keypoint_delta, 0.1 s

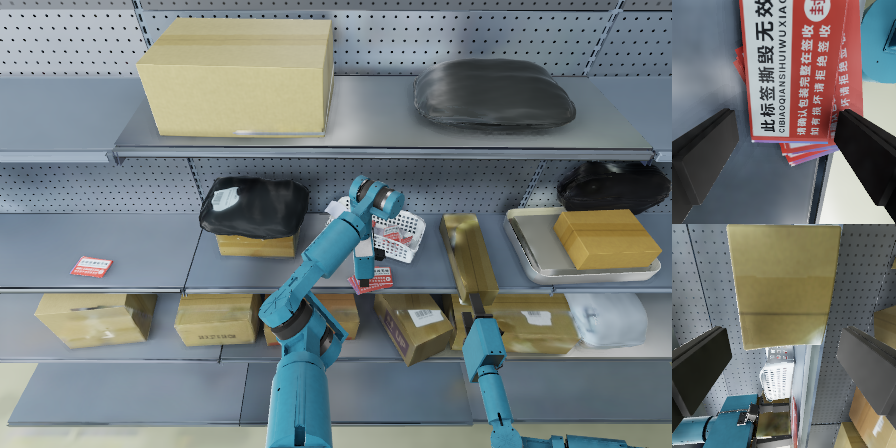R 329 843 529, 1 1 100, 0 100 -1, 72. L 72 847 641, 7 100 3, 4 3 -100, 64. Base. Camera 873, 0 72 69, 100 0 0

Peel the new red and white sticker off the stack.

R508483501499499500500499501 L501503500500500505500500496 B500500500
